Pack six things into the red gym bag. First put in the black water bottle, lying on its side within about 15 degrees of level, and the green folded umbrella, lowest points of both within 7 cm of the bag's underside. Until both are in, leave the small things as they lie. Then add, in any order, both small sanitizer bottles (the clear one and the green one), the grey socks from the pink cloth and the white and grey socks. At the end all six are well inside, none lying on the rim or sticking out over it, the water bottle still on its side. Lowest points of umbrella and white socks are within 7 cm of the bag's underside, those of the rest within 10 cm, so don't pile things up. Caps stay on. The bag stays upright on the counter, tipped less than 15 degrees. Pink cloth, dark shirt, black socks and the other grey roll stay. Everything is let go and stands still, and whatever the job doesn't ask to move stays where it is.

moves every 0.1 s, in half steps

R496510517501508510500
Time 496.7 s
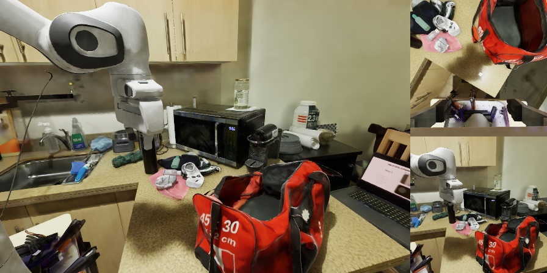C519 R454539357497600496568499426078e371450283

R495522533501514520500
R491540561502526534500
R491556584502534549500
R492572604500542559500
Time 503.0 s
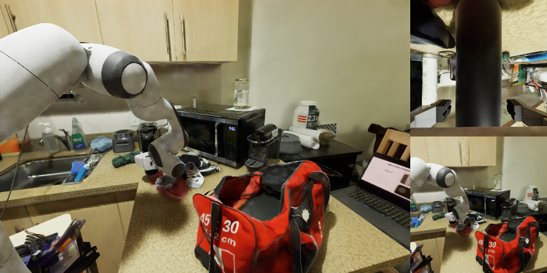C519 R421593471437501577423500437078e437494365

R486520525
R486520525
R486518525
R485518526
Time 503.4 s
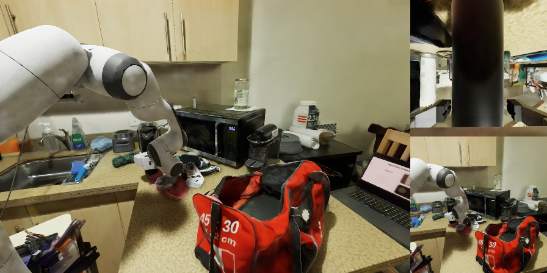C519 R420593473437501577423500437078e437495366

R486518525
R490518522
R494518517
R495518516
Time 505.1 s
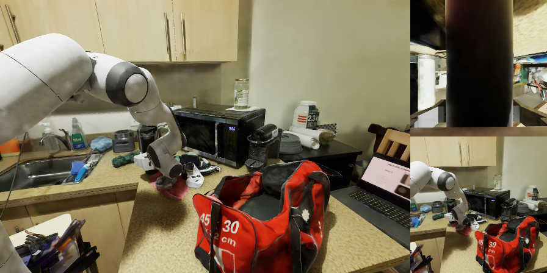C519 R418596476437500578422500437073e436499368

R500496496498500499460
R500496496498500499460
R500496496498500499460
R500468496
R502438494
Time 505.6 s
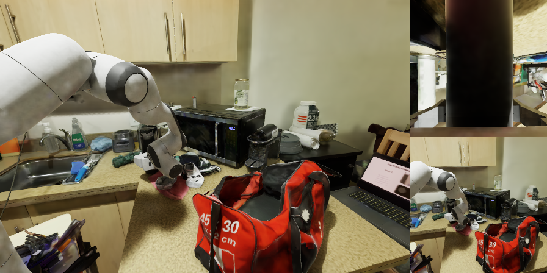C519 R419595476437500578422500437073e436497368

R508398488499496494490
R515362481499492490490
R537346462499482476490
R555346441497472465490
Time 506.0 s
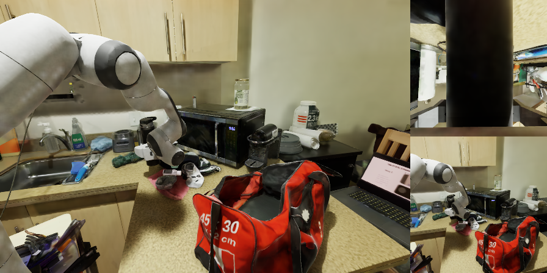C519 R422580475434504575425504434073e434487363

R579368418495464449490
R595392405493458441490
R601414399494454436490
R601426399494452436490
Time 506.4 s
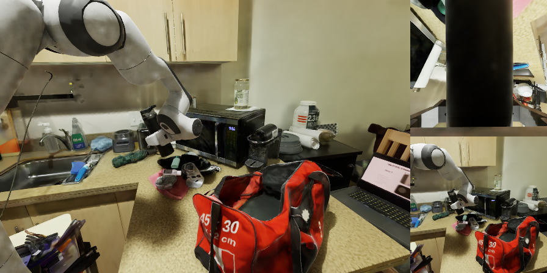C519 R438565463426529560444522420073e430472354

R601436399493450438490
R603440400493450438490
R612444401493450438490
R620448404495448437490
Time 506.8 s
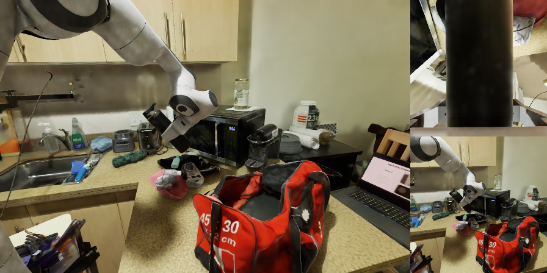C519 R452559449428554543470531410073e428465347

R629456400496446436490
R637464396496446436490
R645474391495446437490
R647482388494446439490
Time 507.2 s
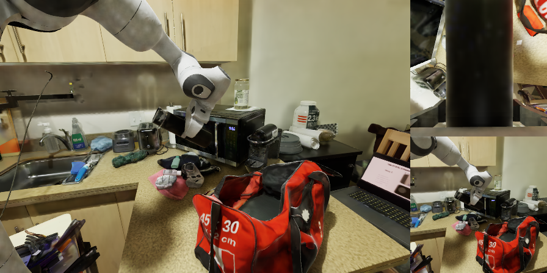C519 R476554432445580522507531405073e428462342

R649492387495448442490
R651500388494450443490
R652510391495454445490
R651518393494454446490
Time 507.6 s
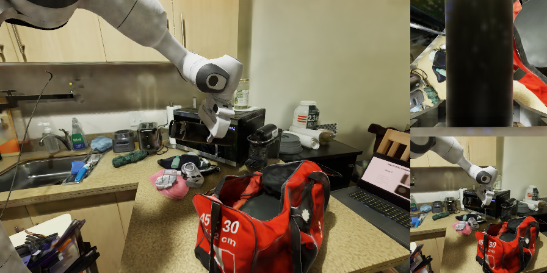C519 R496555416464593511532523408073e429461340

R649526392495456449490
R647534391494456451490
R643538393492458454490
R639540397491460456490
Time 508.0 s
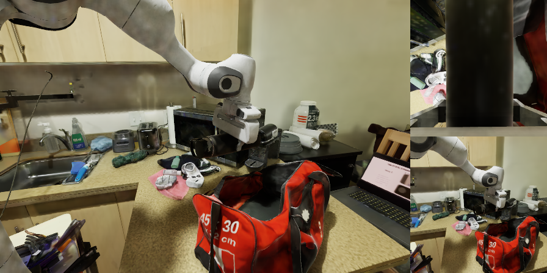C519 R518559400488599505552511415073e432461337

R615534418491466463490
R595528435494470470490
R559518464493476481490
R534508484493482488490
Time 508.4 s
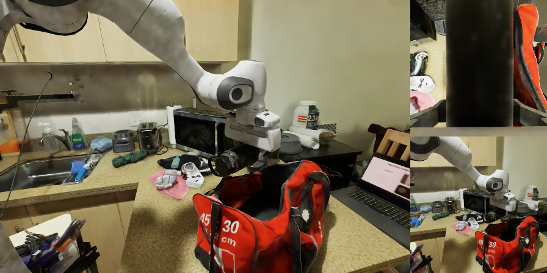C519 R533564388504600503562500421073e436463336

R517500496494486494490
R512496500494486494490
R512496500494488494490
R512496500496488495490
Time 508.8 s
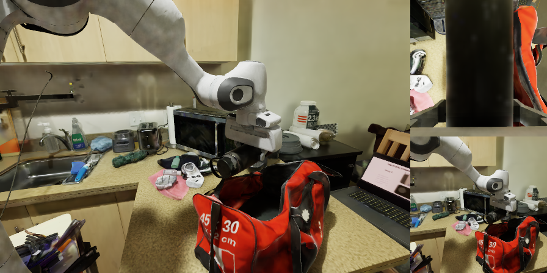C519 R534564387505600501564498423073e436463336

R511498502498490496490
R508498503499494497490
R507498504
R505500503
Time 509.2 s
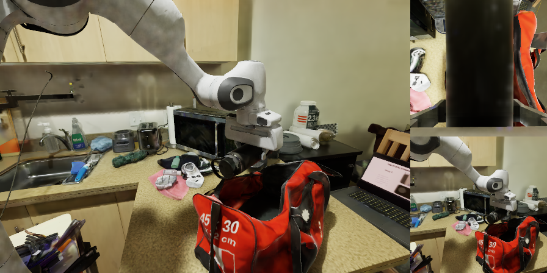C519 R535564387506600501566496425073e436463336

R503500502
hold
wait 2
R513512501499498494490
R524522504500494488490
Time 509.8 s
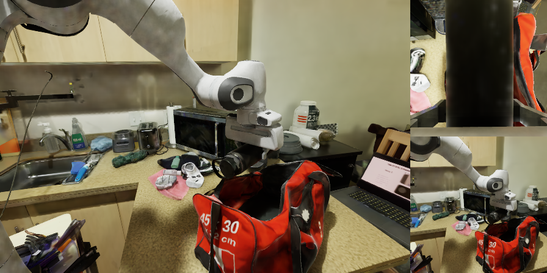C519 R536564388508600501567495426073e437464337

R538538508501492479490
R547550509502490475490
R553562510502492471490
R555570512503492466490
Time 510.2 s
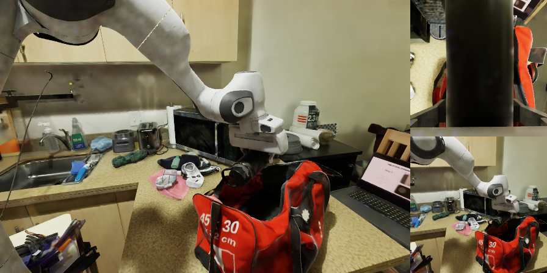C519 R543571390522598503569487429073e440468340

R546574513503498462490
R539576513502504461490
R525576514502518463490
R511574517501526465490
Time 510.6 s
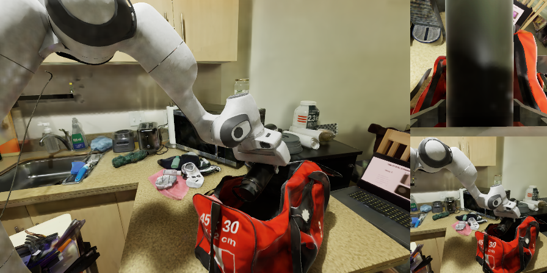C519 R550582392537593505566477429073e444476345

R499566513502534475490
R493558510502540482490
R496546500504544493490
R501534491507546500490
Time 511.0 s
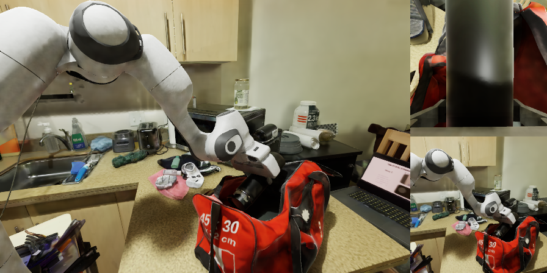C519 R547595395545589498550473418073e441485357

R503526481510546507490
R502524471511546512490
R497522460511546517490
R494526453511544519490
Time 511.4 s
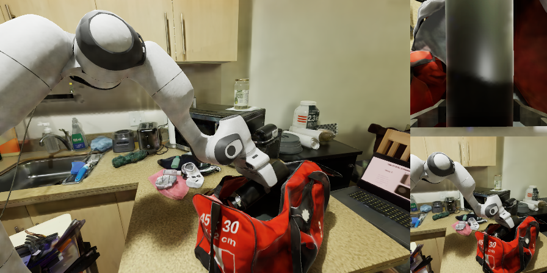C519 R546601391538592493534479409073e442488358

R489530447513542520490
R484534444513542520490
R480532442510538521490
R476530441510536521490
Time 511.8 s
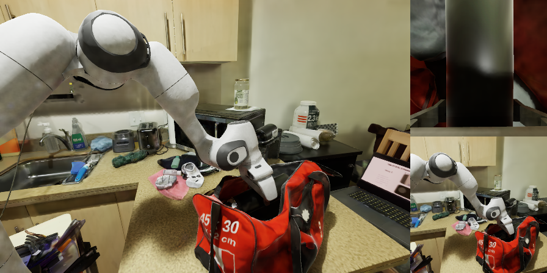C519 R545606383528596491521485403073e446488355

R474526445509532520490
R468524446510530518490
R465522447508528517490
R462520449505528518490
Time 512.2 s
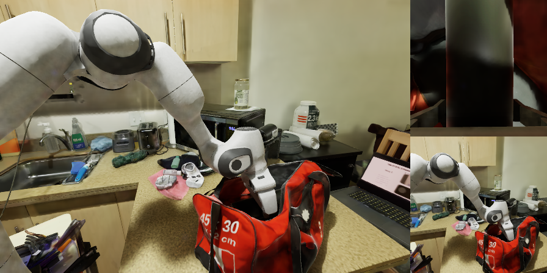C519 R543611375518598491511489401073e449489352

R461516451505526518490
R458512454505524518490
R459510457505524518490
R459508457504522517490
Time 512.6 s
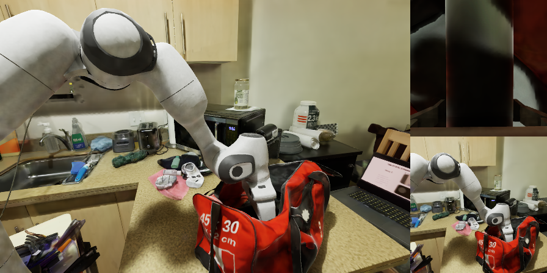C519 R540615369510599490504490401073e451489350

R458504458504522517490
R455504459502522518490
R453504462502520516490
R455502466503518514490
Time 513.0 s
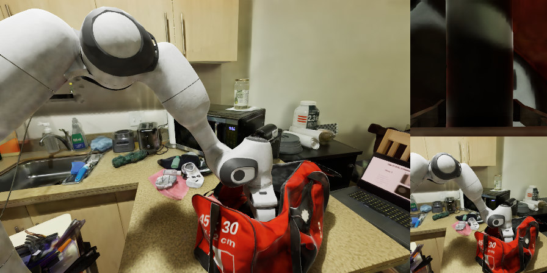C519 R538617365504599490499490401073e452489348

R459498476502514511490
R463494480503514509490
R467492485503512507490
R469490489504512505490
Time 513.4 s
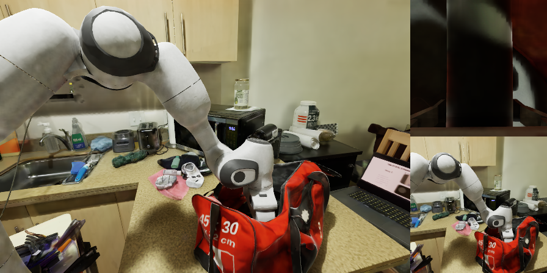C519 R537618363502599489498489401073e452489348

R469490489504510505490
R469490489504510505490
R473490490502508504514
R478490493501506503506
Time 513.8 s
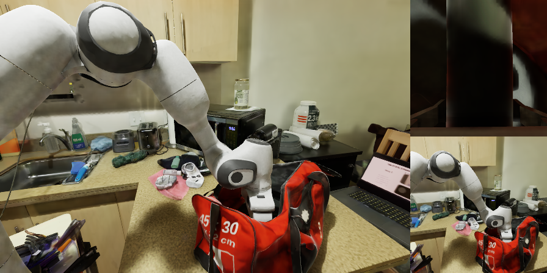C519 R534618362500600491495491401073e452487347

R488492497501504503505
R496494502
hold
R500510500
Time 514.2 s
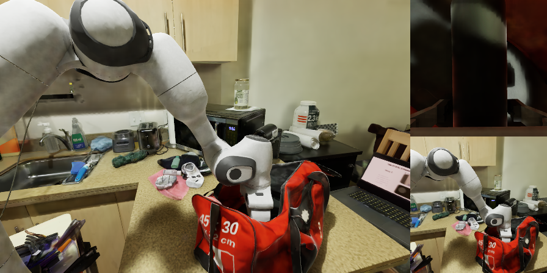C519 R533615362499600492493492401076e451484346

R500514500
R501514498
R503514499
R504512500
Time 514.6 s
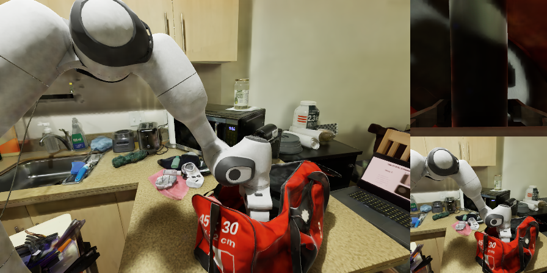C519 R532615362498600491494491401076e450485346

R507510500
R509508501
R511504502
R512502503
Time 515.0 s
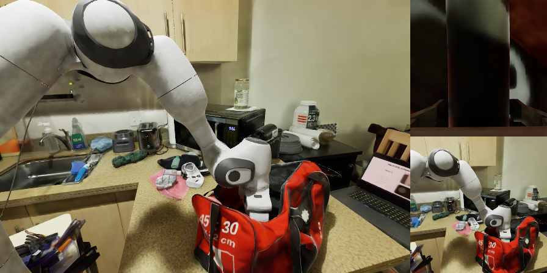C519 R532617362498600491494491401076e451485347

R511500502
R509500501
R506500499
hold
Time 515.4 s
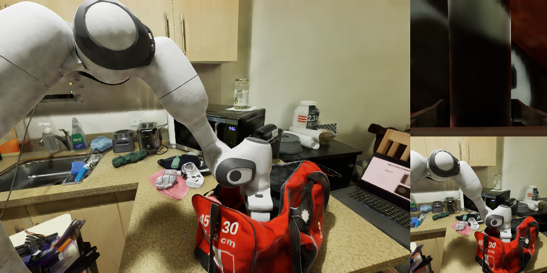C519 R533617362499600491494491401076e451486347

hold
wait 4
R498468503
R497438508498502499500
R487404527492514495500
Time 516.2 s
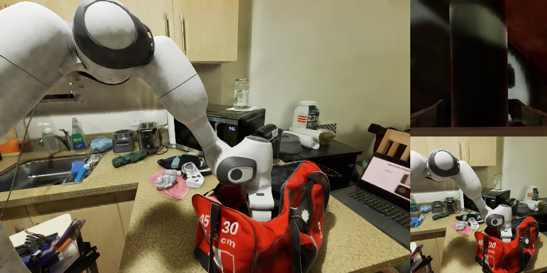C519 R534614363500600490492490401076e449485348

R473376545487524491500
R466344545485524493500
R461326534487518494500
R436332532493506500500
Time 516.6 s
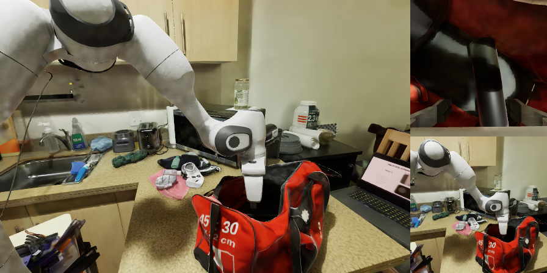C519 R534597372504599485481486403076e441478351

R410344532498498503500
R374392552501488506500
R346434569501482506500
R328472581501478506500
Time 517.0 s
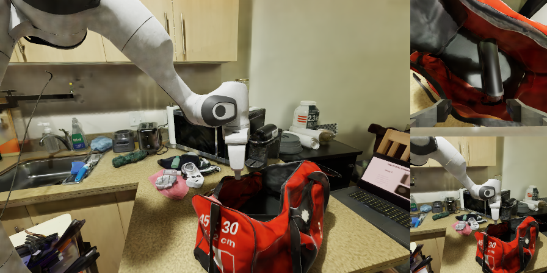C519 R520578385504599487484487402076e428465347

R322492590501476506500
R328500593502474504500
R336498591503472502500
R341498590506472502500
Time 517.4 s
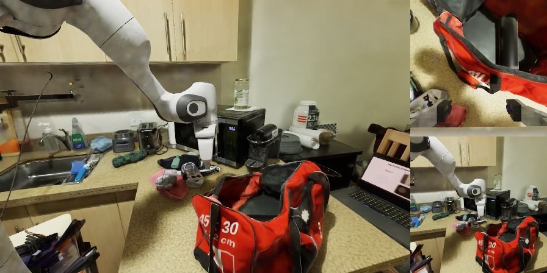C519 R496579403503599489496489401076e418461348

R345496588506472502500
R347496589507470500500
R349498590507470500500
R349502590507468500500
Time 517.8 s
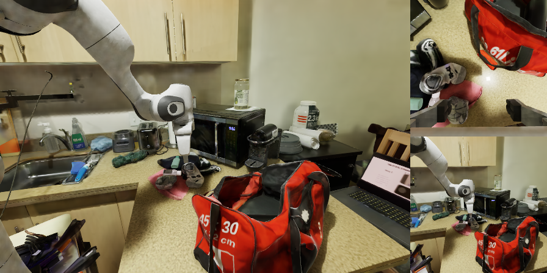C519 R473581421503600493510493401076e412460350

R350504591507468500500
R355508592507468500500
R360510595506468499500
R364514603506468499500
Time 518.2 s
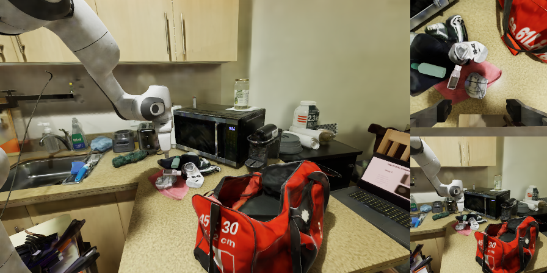C519 R449582436502600498525498403076e406461353

R366520611506468499500
R369524618506468499500
R369526620507468497500
R371528621508468498500
